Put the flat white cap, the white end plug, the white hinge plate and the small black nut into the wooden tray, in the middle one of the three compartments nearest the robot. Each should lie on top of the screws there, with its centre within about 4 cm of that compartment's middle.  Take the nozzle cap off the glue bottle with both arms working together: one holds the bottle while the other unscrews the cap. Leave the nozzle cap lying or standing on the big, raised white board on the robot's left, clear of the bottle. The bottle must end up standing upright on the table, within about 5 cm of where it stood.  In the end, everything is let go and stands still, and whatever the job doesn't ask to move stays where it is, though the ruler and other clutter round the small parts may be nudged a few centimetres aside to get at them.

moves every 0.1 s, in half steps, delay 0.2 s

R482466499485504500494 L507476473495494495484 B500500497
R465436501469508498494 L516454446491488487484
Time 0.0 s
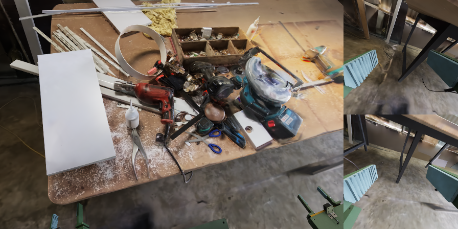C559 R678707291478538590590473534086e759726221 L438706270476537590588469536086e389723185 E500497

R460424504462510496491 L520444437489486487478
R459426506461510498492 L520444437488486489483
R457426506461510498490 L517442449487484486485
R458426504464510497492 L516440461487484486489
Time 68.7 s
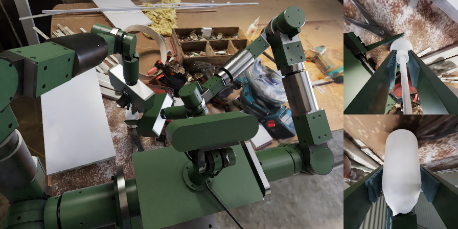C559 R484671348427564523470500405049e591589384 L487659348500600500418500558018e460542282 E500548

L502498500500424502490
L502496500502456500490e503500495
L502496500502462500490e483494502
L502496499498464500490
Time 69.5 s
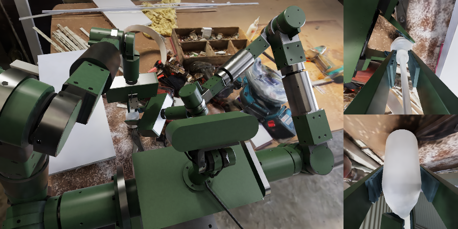C559 R484671348427564524469500405049e591589384 L487658348499600500405499469018e475545275 E500548

L502498500500480500490
hold
hold
hold
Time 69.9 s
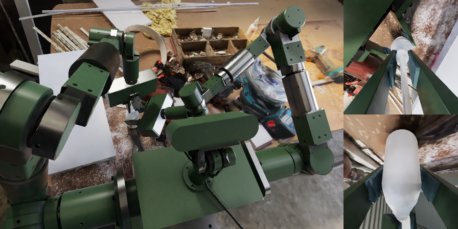C559 R484671348427564524470500405049e591589384 L487657348499600501413499451018e475545275 E500548

L502490499
L502482499
L502466499e468488496
L500452498e460484494
L500468500
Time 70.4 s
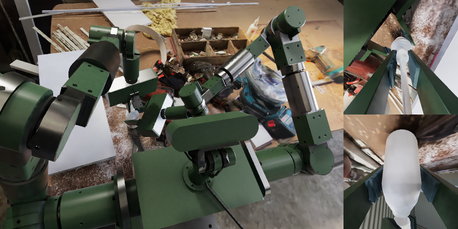C559 R484671347427564524470500405049e591589384 L487655347499600500413499451018e475545274 E500548

L500490500
hold
hold
L472502503e487494501
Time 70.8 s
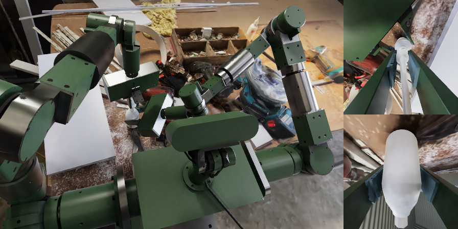C559 R484671348427564524470500405049e591589384 L488649348500600500413501451018e469542273 E500548

L408510506504498501490e452486500
L347522495e416476497
L327538473e395476499
L354546457496500499490e401484500
L413536462e432492501
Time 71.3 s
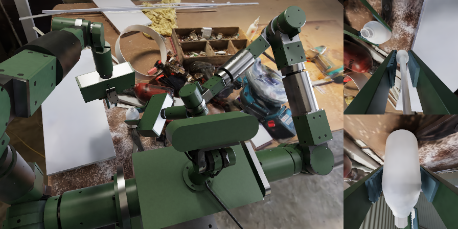C559 R484671348427564524470500405049e592589384 L465653347499600502413500451018e459540273 E500548

L469516484e471496501
L495502497
hold
hold
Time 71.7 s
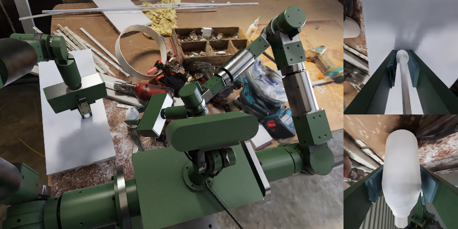C559 R484671348427564524470500405049e592589384 L449659340499600500413499451018e447538272 E500548

hold
L500506500
L500514500
L500512500
L500508500
R500500500500500500526 L500504500500502500525
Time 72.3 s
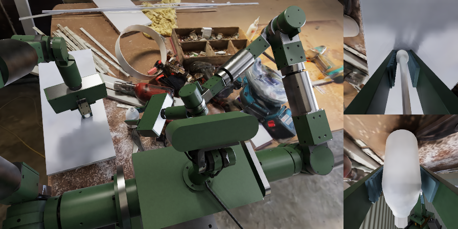C559 R484671348427564524470500405049e592589384 L449661341499600501413500451018e446538273 E500548

R500500500500500500526 L500500500500502500525
R500500500500500500519 L500498500500500500517
hold
hold
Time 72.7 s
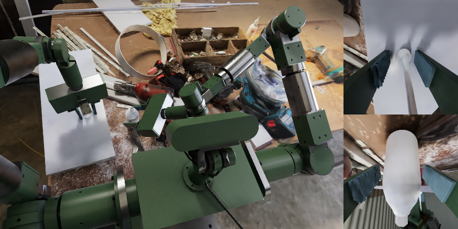C559 R484671348427564524470500405073e592589384 L449661342500600501413500451042e446538274 E500548

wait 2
R514484495 L500480500
R529470491 L500460500
R547450487 L500430502
R562434483 L500408500
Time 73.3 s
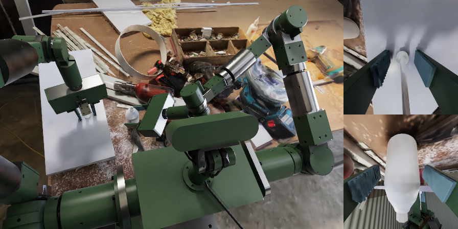C559 R486670347427564523470500405074e594587383 L449660341500600500413500451042e446538272 E500548

R571424481 L500394500
R573422479 L500392500
R542454490 L500436502
R510486500 L500482502
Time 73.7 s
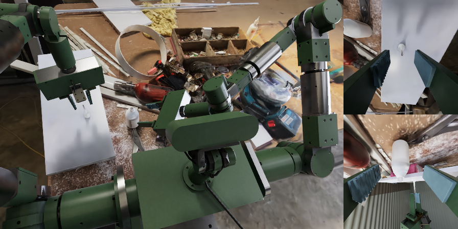C559 R500656342427564523470499405074e606578380 L449640341500600500413499451042e447537264 E500548

hold
hold
hold
hold
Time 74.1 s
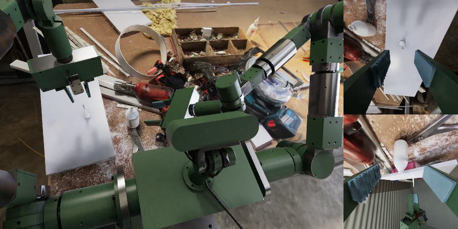C559 R503652341426563523470500405074e612574378 L449635341499600501413500451042e447537261 E500548

hold
hold
hold
hold
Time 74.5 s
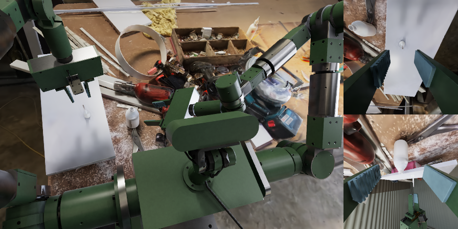C559 R503652341426563523470500405074e612574378 L449635341499600501413500451042e447537261 E500548

hold
hold
hold
hold
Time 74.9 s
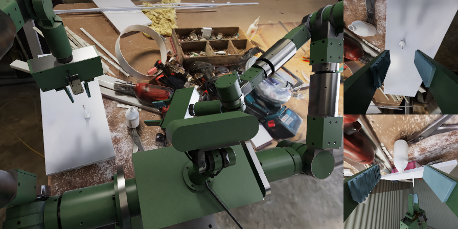C559 R503652341426563523470500405074e612574378 L449635341499600501413500451042e447537261 E500548

hold
hold
hold
hold
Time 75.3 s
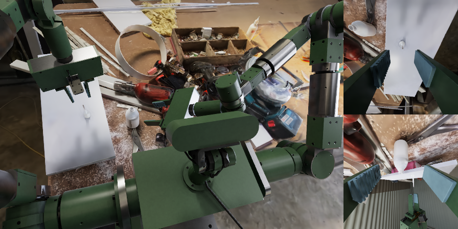C559 R503652341426563523470500405074e612574378 L449635341499600501413500451042e447537261 E500548

done
